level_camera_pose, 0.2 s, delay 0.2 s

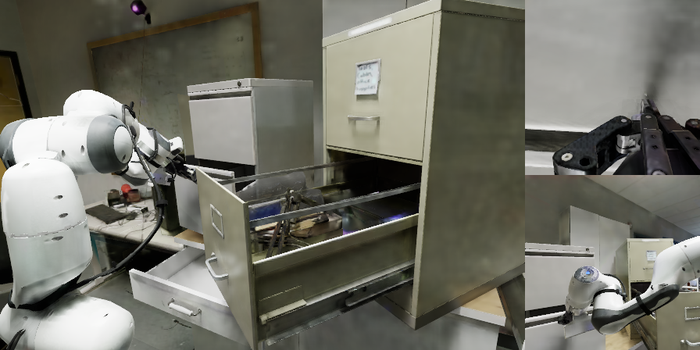R -281 294 1139, 48 68 55, -77 3 64, 1. Camera 589, -1 24 97, 100 5 0
R430574535548568555423503564001

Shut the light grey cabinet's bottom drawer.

R442573552549563560423500563001
